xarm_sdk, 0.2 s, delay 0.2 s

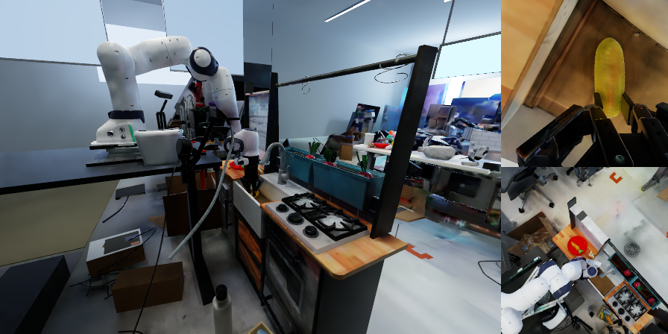R 531 -144 37, 1 -5 -100, 57 -82 5, 27. Camera 147 -1038 488, 37 88 -29, 92 -39 0
arm.set_servo_cartesian([530.9, -144.3, 37.2, 177.1, 1.3, 34.8])
arm.set_gripper_position(265)

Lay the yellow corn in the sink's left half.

arm.set_servo_cartesian([531.0, -144.3, 37.0, 177.1, 1.3, 34.8])
arm.set_gripper_position(446)
